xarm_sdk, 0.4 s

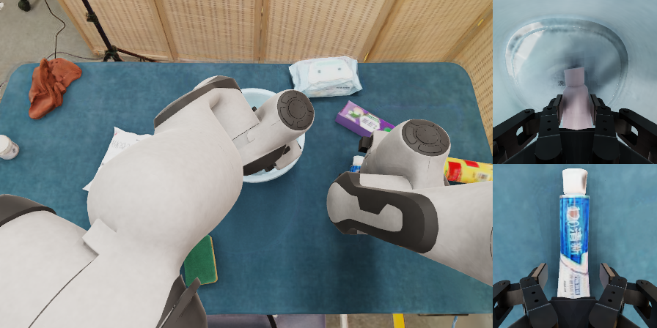R 440 -294 54, 0 -1 -100, -20 -98 0, 64. L 584 -28 50, 27 24 -93, -62 78 2, 32. Camera 215 -31 826, 37 1 -93, 2 -100 0
right.set_servo_cartesian([440.4, -294.2, 54.0, 179.7, -0.2, -11.8])
right.set_gripper_position(636)
left.set_servo_cartesian([583.8, -28.4, 49.9, 178.9, 21.0, -141.7])
left.set_gripper_position(320)

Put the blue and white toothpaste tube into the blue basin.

right.set_servo_cartesian([445.9, -295.1, 22.7, 179.9, -0.1, -12.5])
right.set_gripper_position(639)
left.set_servo_cartesian([561.2, -61.7, 41.3, 179.6, 0.6, -134.1])
left.set_gripper_position(124)
